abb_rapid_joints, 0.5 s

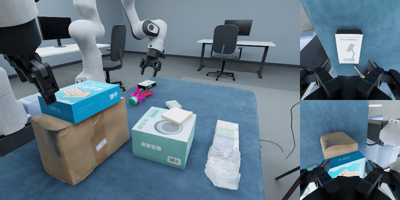R joints 27 -10 -42 -132 6 102 40, 387 -315 245, -32 29 -90, -92 12 36, 85. L joints 14 0 25 -153 -21 132 -69, 284 416 80, -8 -41 -91, 98 -18 -1, 85. Camera 751 -520 373, -40 82 -41, 90 44 1
T_ROB_R: MoveAbsJ [27.2,-9.7,-42.0,-131.6,6.0,102.0,39.6], vmax, fine, tool0;
T_ROB_R: g_MoveTo 84.9;
T_ROB_L: MoveAbsJ [14.1,-0.1,24.6,-153.4,-21.1,131.8,-69.2], vmax, fine, tool0;
T_ROB_L: g_MoveTo 84.7;

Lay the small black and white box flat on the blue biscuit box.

T_ROB_L: MoveAbsJ [14.1,0.5,25.3,-153.0,-22.2,130.5,-67.2], vmax, fine, tool0;
T_ROB_L: g_MoveTo 85.0;
